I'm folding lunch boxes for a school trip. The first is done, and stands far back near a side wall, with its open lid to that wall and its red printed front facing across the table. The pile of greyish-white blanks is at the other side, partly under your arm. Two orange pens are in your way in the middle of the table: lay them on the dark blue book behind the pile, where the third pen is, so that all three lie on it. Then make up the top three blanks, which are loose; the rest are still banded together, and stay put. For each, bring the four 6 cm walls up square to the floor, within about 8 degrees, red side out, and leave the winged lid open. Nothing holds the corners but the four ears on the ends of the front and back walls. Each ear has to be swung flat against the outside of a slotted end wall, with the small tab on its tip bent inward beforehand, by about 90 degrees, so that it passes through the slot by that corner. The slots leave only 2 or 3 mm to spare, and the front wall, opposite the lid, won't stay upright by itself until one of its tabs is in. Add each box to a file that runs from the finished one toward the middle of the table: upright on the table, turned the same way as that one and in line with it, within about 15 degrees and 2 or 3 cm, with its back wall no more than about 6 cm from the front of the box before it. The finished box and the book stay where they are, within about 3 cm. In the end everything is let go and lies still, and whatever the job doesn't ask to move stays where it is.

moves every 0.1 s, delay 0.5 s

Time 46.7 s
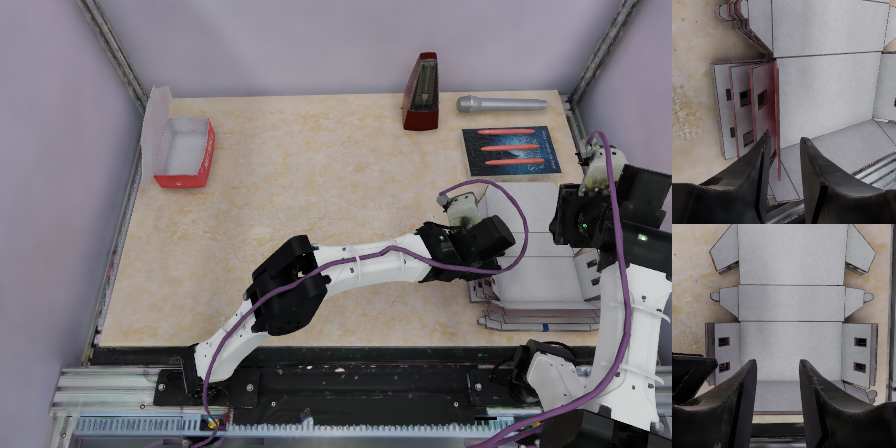C561 R594688352503571571600498498031 L569721348550573547584445496021

L506503502
L506504501
L507504501
L507504501
L508504501
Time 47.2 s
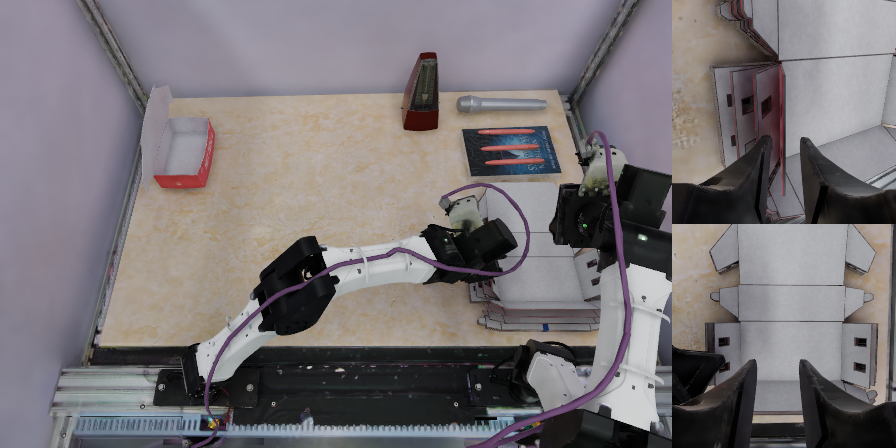C561 R594688352503571571600498498031 L570724348548574547585447497021

L506502501
L504501501
L502499500
L501498500
L501498500
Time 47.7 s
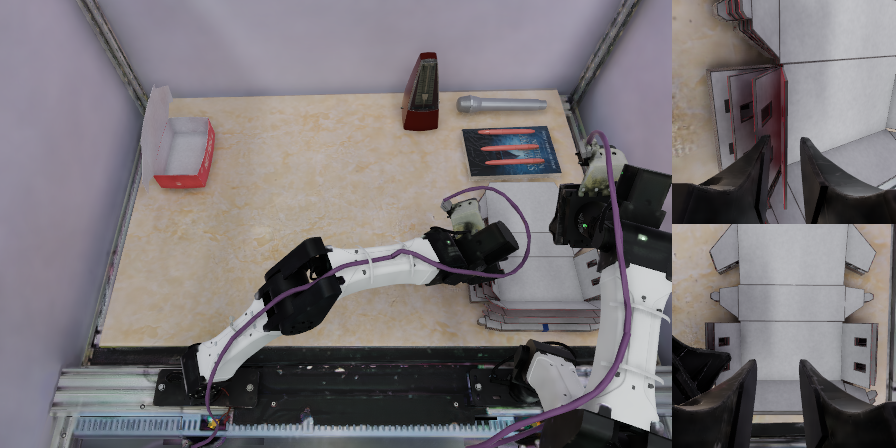C561 R594688352502571570600498498031 L571727348548574547585447497021

L501499500
L501499500
L501499500500500499479
L500499500500500499479
L500500500500500499488
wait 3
